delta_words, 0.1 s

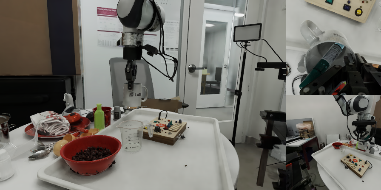R -50 98 706, -4 100 -1, -16 -2 -99, 5. Camera 293, 0 18 98, 100 -2 0

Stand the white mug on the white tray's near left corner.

R right 10 up 14 near 2 tipright 2 close 5
